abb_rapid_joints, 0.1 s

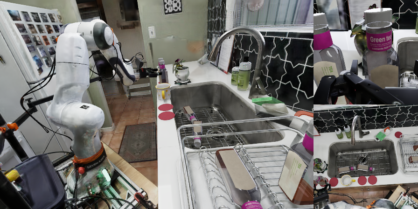R joints 19 21 14 -113 -111 115 -38, 703 218 379, 90 -43 -12, -44 -89 -13, 87. Camera -119 -617 675, 60 67 -44, 70 -71 -13
MoveAbsJ [18.7,20.6,14.4,-113.5,-111.3,114.8,-38.5], vmax, fine, tool0;
g_MoveTo 87.5;

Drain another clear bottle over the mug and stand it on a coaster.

MoveAbsJ [9.8,5.1,13.7,-121.2,-87.5,134.5,-43.6], vmax, fine, tool0;
g_MoveTo 87.6;
